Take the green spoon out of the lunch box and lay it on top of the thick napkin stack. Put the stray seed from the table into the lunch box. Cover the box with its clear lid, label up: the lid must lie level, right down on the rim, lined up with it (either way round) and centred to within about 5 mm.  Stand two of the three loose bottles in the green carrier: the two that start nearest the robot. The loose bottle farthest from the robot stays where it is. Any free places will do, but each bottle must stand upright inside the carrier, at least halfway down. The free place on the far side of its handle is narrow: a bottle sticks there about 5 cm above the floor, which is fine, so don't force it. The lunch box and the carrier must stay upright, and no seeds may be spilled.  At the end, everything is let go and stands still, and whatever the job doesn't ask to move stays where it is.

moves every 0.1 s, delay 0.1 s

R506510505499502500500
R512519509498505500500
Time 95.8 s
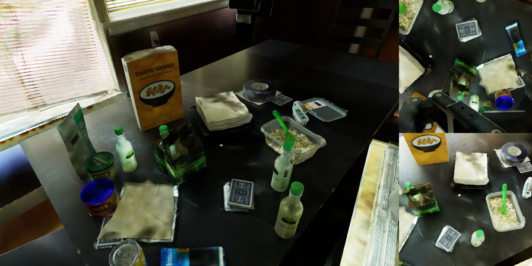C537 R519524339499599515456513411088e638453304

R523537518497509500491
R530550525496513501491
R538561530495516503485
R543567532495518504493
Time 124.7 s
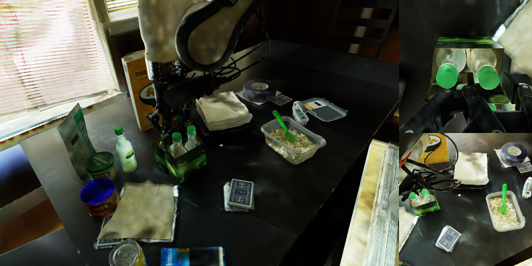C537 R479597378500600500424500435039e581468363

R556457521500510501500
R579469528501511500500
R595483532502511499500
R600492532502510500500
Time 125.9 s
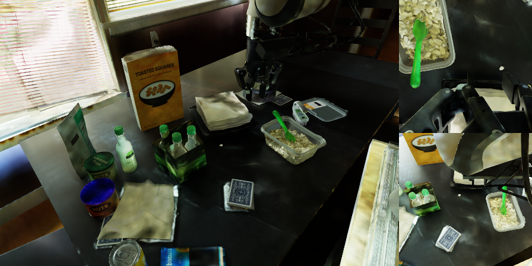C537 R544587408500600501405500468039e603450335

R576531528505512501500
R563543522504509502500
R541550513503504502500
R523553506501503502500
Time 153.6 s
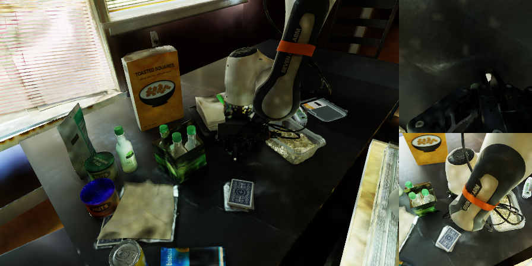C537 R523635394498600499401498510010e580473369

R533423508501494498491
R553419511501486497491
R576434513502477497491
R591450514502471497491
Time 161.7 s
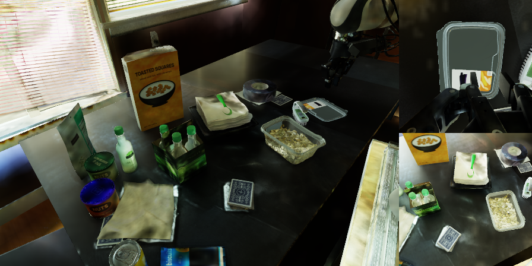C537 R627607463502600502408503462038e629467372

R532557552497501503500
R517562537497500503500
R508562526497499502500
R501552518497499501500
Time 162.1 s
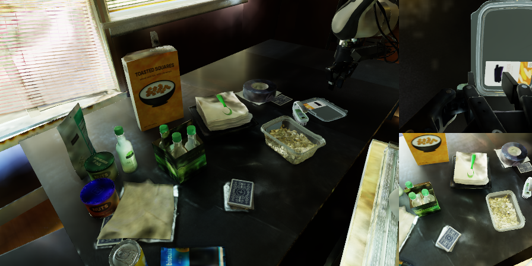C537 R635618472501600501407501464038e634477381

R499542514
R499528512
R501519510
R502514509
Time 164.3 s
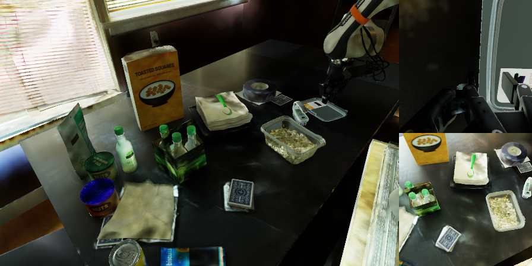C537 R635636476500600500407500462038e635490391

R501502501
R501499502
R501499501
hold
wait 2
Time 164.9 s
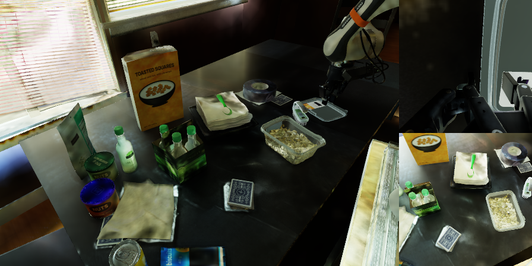C537 R635637476500600500407500462038e635491391

R501499501500500500462
R501499501500501500462
R500500500500500500500
R500500500500500500511
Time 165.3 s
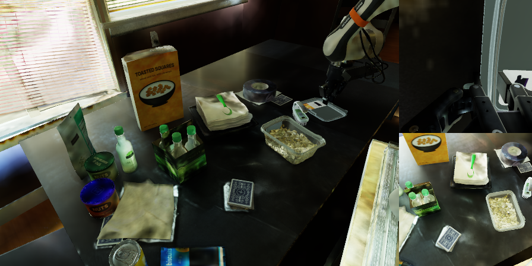C537 R635636477500600501408501462016e635491391

R500501498500500500520
R500501497500500500521
R499501496500500500514
R499501495
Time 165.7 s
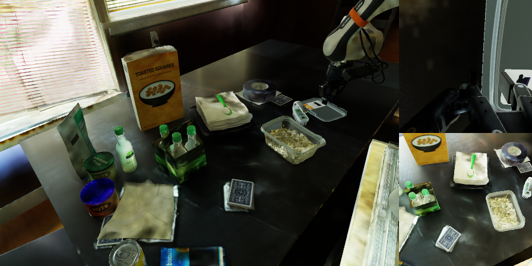C537 R635636477500600501408501462034e635491391

R499501495
R499501495
R499500495
R499499495
R499499495500500500464
R499499495499500500464
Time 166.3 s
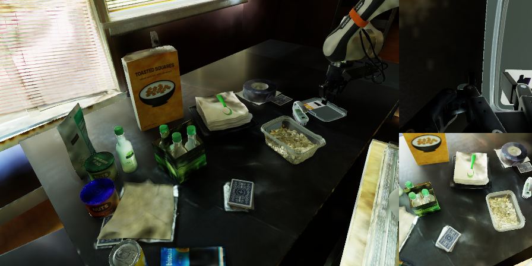C537 R635636477501600501408501461035e635491391

R499499495499501500466
R499500494499501500477
R500500494499501500485
R500500494499501500485
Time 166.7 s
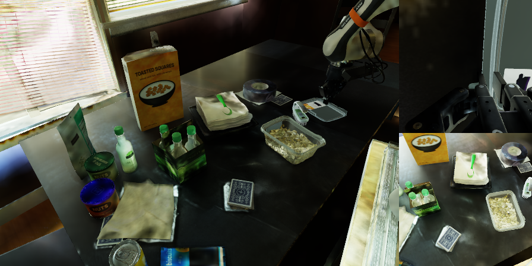C537 R635636477501600501408501461015e635491391

R499500494499501500485
R499500494
R499500494
R499500495
R499500495
R499500497
R499500498
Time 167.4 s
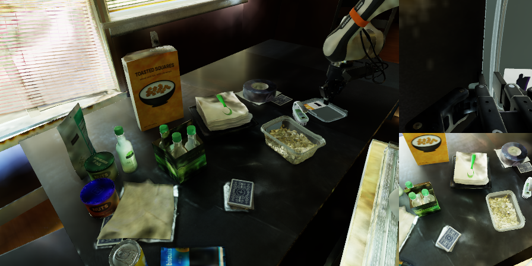C537 R635636476501600500408501461015e635491391

hold
hold
hold
hold
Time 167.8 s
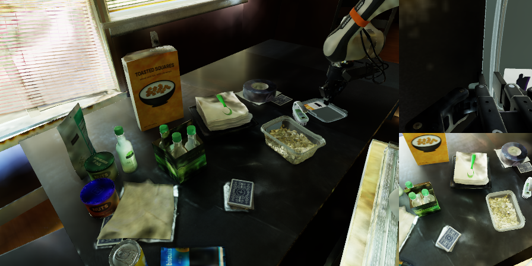C537 R635636476501600500408501462015e634490391

R500487500
R500475500
R497452498
R495430496
R477425480500498501490
R461427462500497503490
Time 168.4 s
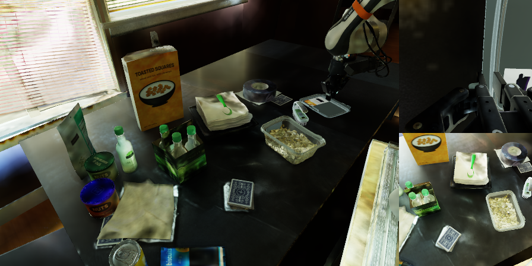C537 R635628475502600500408502462015e633484387

R445446444499496503490
R439463432499496503490
R437477428499496503490
R436484430501496503490
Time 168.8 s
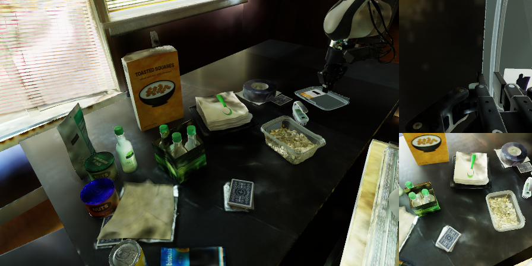C537 R618614458500600498410499457015e627469375

R436487433502496502490
R436487436502496502490
R438487440503497502490
R439487444503497502490
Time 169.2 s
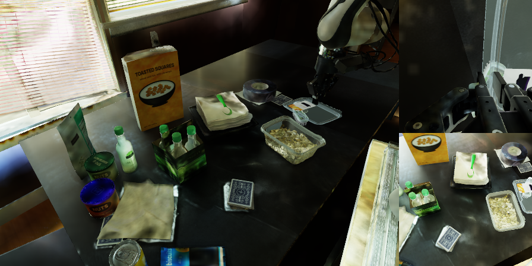C537 R602614438498600496411497454015e622462367

R446488452503498501490
R452490459503497501490
R465496474503498501490
R475503486503498502490
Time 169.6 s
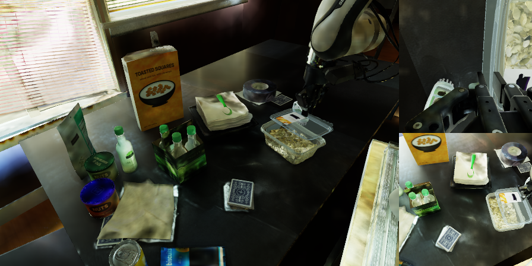C537 R585614419498600495413496450015e615457360

R485505499503499502490
R490506508503499502490e495505509
R493507513503499501490e495506512
R493508515503499501490
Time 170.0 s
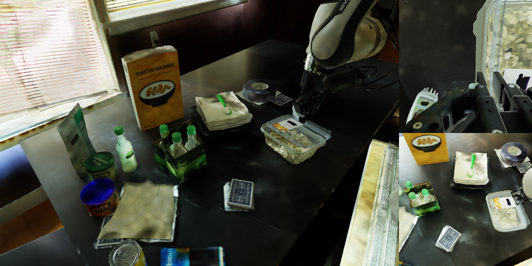C537 R584616415498600496413496450015e613457360

R491506515503499502490
R491504515503499502490
R492502516503499502490
R493501516503499501490
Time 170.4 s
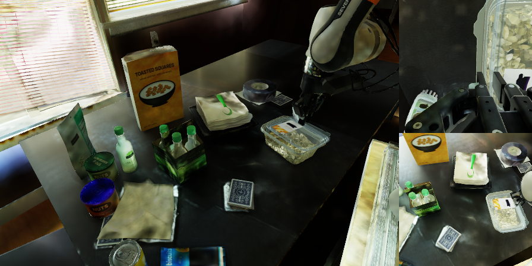C537 R583618415498600496413496450015e613458361

R493500516502499501490
R492499515
R493500514
R494500512
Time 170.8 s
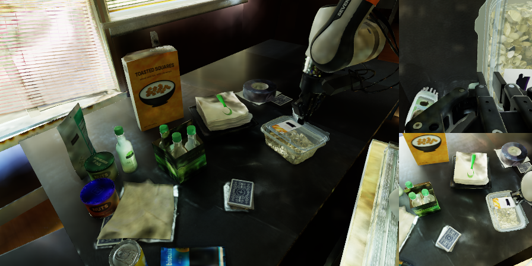C537 R583618416497600497413496450015e612458362

R495501507
R497501503
hold
hold
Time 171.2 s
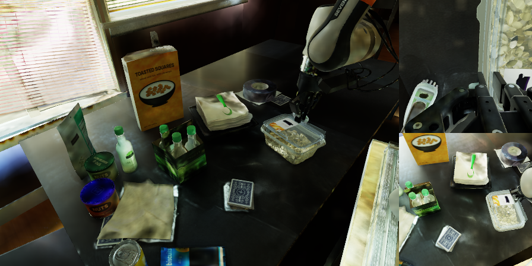C537 R581618419497600498414496450015e613459363

R500499498
R500498498
R500498499
R501498499
R501499499
R502499499
R502499499
R502499499
R502499499
R502499499
R502499499
R502499499
R502499499
R503492498
R504486498500499500490
R504489497
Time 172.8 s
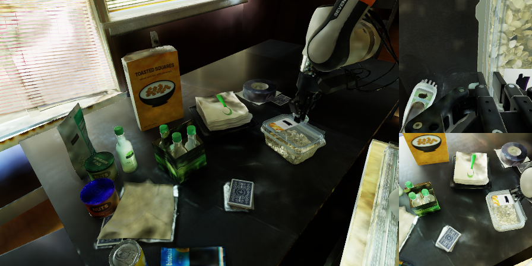C537 R581618419496600498414496450015e613459363

R504494497
R503500496
R501505496
R501505497
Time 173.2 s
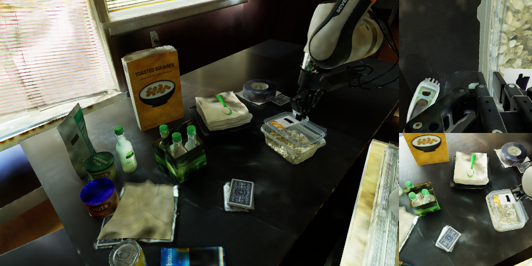C537 R582616419497600498413496450015e613458361

R501504498
R500504499
R500504500
R500504500
R500504500
R500504500
R500503500
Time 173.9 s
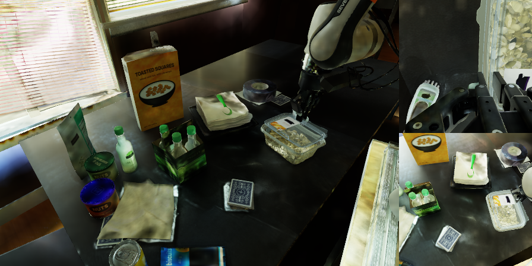C537 R582617418497600498414496450015e613458362

R499503500
R498502501
R497501502
R498500502
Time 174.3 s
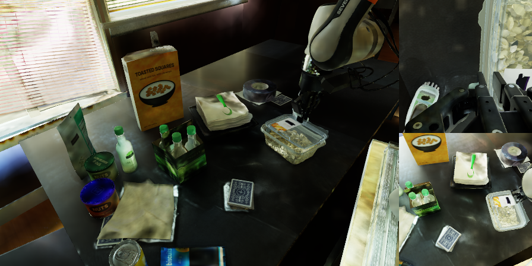C537 R583617418497600497414496449015e613458362

R498500502
hold
hold
hold
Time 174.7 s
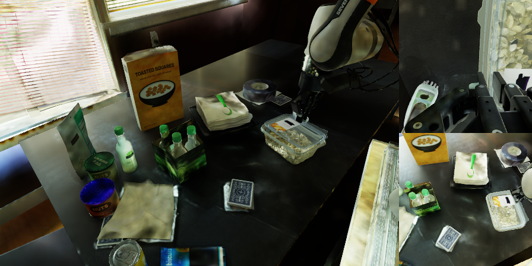C537 R582617418497600498414496449015e613458362

hold
hold
R500495501
R499490501
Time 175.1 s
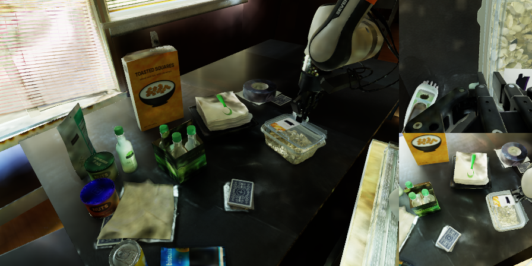C537 R582617418496600498414496449015e613458362

R499493501
R499496500
R500499499
R500502498
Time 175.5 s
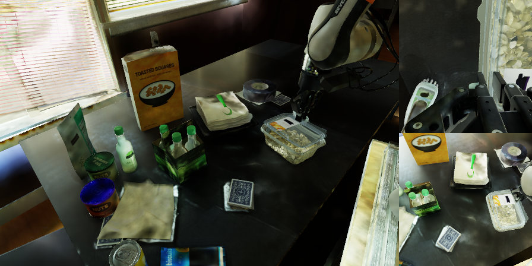C537 R582617419496600498414495449015e613458362

R500502498
R500502499
hold
hold
hold
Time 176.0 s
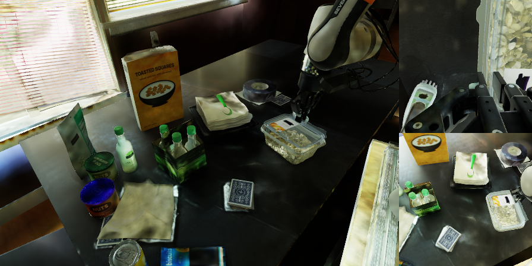C537 R582618418496600497414495449015e613459362

hold
R501500500501500499514
R501500500501501499514
R500500500500501499514
R500500499500501500506
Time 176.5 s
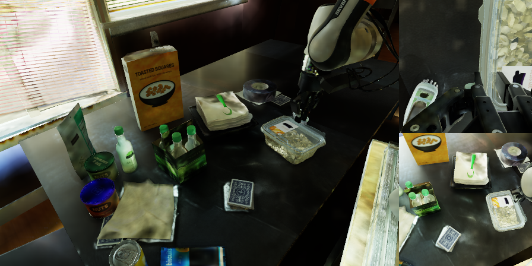C537 R582618419496600498415496448026e613459363

hold
hold
hold
hold
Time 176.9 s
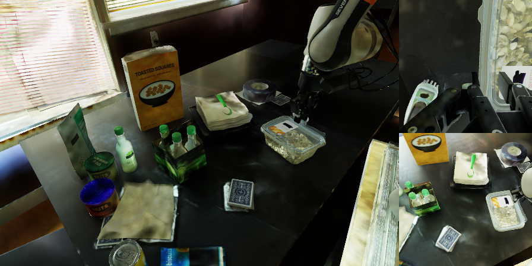C537 R582618419497600498414496449029e613459363

hold
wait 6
R500488499
R500477499
R487464491500500499500
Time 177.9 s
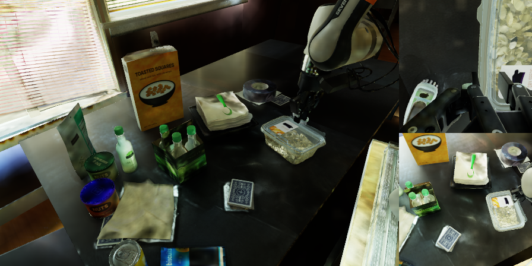C537 R581617419495600498414495449029e613458361

R476454482501500497500
R463458471501499496500
R456466464501499495500
R459477463501500495500
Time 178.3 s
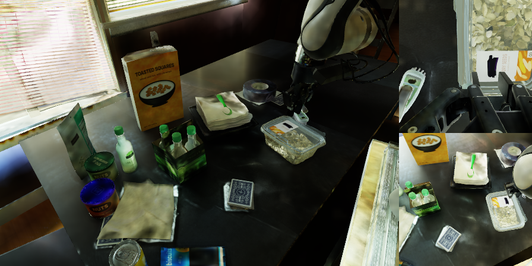C537 R571608415496600500414497449029e610454353

R463485466500501496500
R475490474500501497500
R484493481500501497500
R494494488500501497500
